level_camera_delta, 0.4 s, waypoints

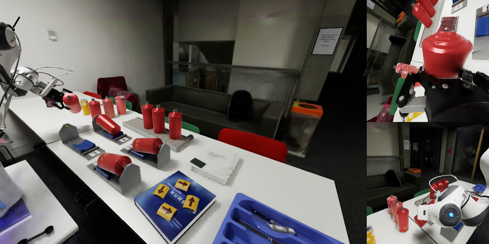R -762 353 1040, 74 61 29, -22 63 -75, 84. Camera 570, 1 41 91, 100 -2 0

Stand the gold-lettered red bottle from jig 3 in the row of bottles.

R460541573460441451460
